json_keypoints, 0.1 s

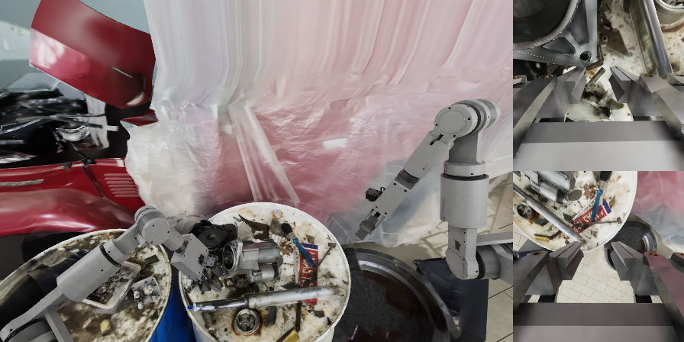R 557 -290 269, 15 16 -98, 71 -70 0, 41. L 548 137 26, 4 -42 -91, -99 13 -11, 34. Base. Camera 102 2 786, 82 1 -58, 1 -100 -1
{"right": {"points": [539.6, -308.6, 385.7, 535.8, -268.4, 268.7, 579.2, -311.4, 268.5]}, "left": {"points": [543.4, 187.9, 134.3, 521.8, 140.6, 22.8, 575.0, 133.6, 28.6]}, "base": [0.0, 0.0, 0.000]}

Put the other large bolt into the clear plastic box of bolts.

{"right": {"points": [539.6, -308.5, 385.7, 536.1, -268.5, 268.7, 579.0, -311.0, 268.4]}, "left": {"points": [544.1, 186.9, 132.7, 521.8, 139.8, 21.1, 576.2, 132.5, 27.0]}}
